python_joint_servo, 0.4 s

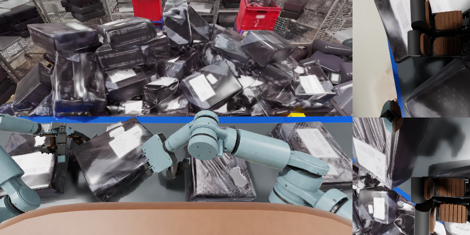R joints 154 -113 15 58 64 -59 124, 367 15 138, 53 -61 -59, -32 -79 53, 144, tips -80 -43 124, -127 -206 89, -99 -214 89, -14 -82 62, 5 -92 53. L joints -110 -82 -135 103 -19 -109 -141, 374 425 144, -85 -14 -50, 47 20 -86, 147, tips -81 47 121, -130 229 56, -96 228 74, -12 83 62, 8 92 53. Torso joints 354. Base. Head 0 49. Camera 60 2 723, 66 0 -75, 0 -100 0
right.servo_j([2.680, -1.980, 0.262, 1.019, 1.123, -1.033, 2.172])
right.gripper.move(0.144)
right.move_thumb(-0.080, -0.043, 0.124)
right.move_index(-0.127, -0.206, 0.089)
right.move_middle(-0.099, -0.214, 0.089)
right.move_ring(-0.014, -0.082, 0.062)
right.move_little(0.005, -0.092, 0.053)
left.servo_j([-1.915, -1.433, -2.352, 1.796, -0.331, -1.899, -2.466])
left.gripper.move(0.147)
left.move_thumb(-0.081, 0.047, 0.121)
left.move_index(-0.130, 0.229, 0.056)
left.move_middle(-0.096, 0.228, 0.074)
left.move_ring(-0.012, 0.083, 0.062)
left.move_little(0.008, 0.092, 0.053)
torso.move(0.354)
base.move(0.000, 0.000, 0.000)
head.move(0.000, 0.848)

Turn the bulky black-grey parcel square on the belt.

right.servo_j([2.698, -1.952, 0.291, 1.007, 1.196, -1.065, 2.062])
right.gripper.move(0.145)
right.move_ring(-0.014, -0.081, 0.062)
left.servo_j([-1.866, -1.438, -2.380, 1.882, -0.372, -1.969, -2.454])
left.gripper.move(0.146)
left.move_index(-0.131, 0.230, 0.052)
base.move(0.000, 0.000, 0.004)
